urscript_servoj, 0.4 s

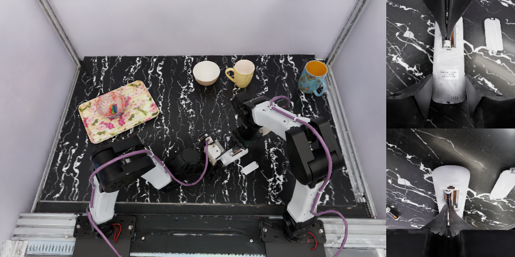R joints 24 105 69 -52 1 83, 281 -141 41, 3 1 -100, -85 -53 -3, 2. L joints -59 115 36 58 0 -1, 240 -80 19, 49 -80 -35, -85 -53 1, 46. Camera -160 -26 952, 50 5 -87, 3 -100 -4
servoj([0.4249, 1.8263, 1.1974, -0.9149, 0.0101, 1.4437]) # right
rq_move(250) # right
servoj([-1.0229, 2.0060, 0.6306, 1.0154, -0.0039, -0.0101]) # left
rq_move(118) # left

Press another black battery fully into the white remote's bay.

servoj([0.4217, 1.8642, 1.1812, -0.8802, 0.0300, 1.4484]) # right
rq_move(251) # right
servoj([-1.0259, 1.9945, 0.6348, 0.9779, -0.0036, -0.0032]) # left
rq_move(167) # left
